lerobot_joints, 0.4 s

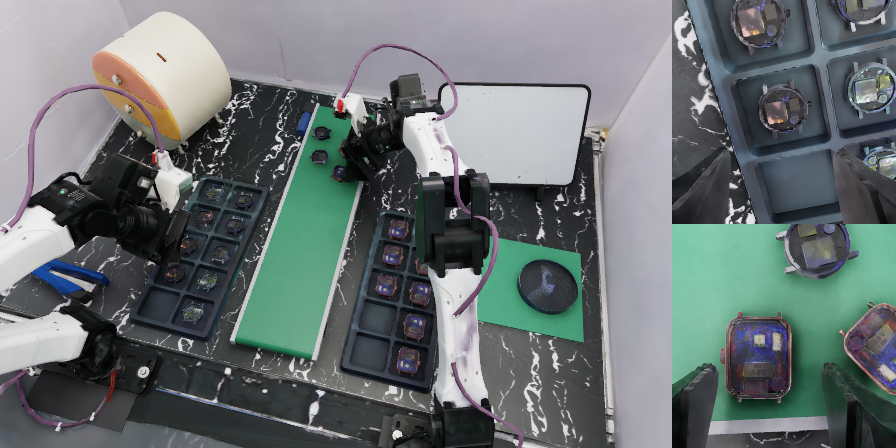R joints 19 143 126 -48 -48 -55, 495 -26 66, 4 80 -61, 100 -6 -1, 56. L joints -17 54 41 -49 -2 -3, 195 248 98, 47 -10 -88, -22 -98 -1, 54. Camera -192 -159 888, 54 13 -83, 23 -97 0
{"right_j1.pos": 18.9, "right_j2.pos": 142.5, "right_j3.pos": 126.1, "right_j4.pos": -47.7, "right_j5.pos": -48.4, "right_j6.pos": -54.7, "right_grip.pos": 62, "left_j1.pos": -16.9, "left_j2.pos": 54.4, "left_j3.pos": 41.5, "left_j4.pos": -48.9, "left_j5.pos": -2.0, "left_j6.pos": -3.4, "left_grip.pos": 60}

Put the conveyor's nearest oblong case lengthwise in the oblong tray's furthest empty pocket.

{"right_j1.pos": 19.2, "right_j2.pos": 141.8, "right_j3.pos": 126.5, "right_j4.pos": -47.6, "right_j5.pos": -49.8, "right_j6.pos": -54.0, "right_grip.pos": 63, "left_j1.pos": -16.9, "left_j2.pos": 54.4, "left_j3.pos": 41.5, "left_j4.pos": -48.9, "left_j5.pos": -2.0, "left_j6.pos": -3.4, "left_grip.pos": 61}
